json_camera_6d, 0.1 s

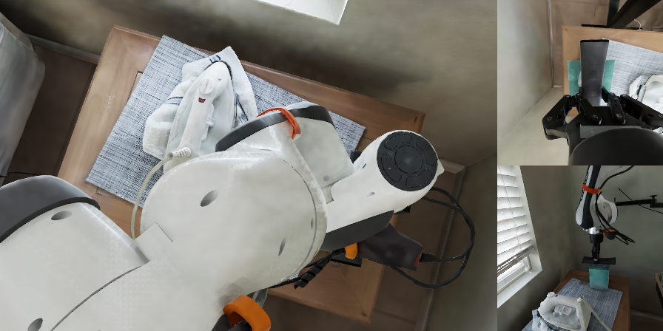R 178 61 987, 1 20 98, -97 -23 5, 48. Camera 1142, 0 -17 -98
{"arm": {"position": [0.178, 0.061, 0.987], "rotation": [-0.232, 0.954, -0.189, -0.973, -0.226, 0.051], "gripper": 0.048}}

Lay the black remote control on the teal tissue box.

{"arm": {"position": [0.174, 0.066, 0.997], "rotation": [-0.214, 0.962, -0.171, -0.977, -0.210, 0.044], "gripper": 0.008}}
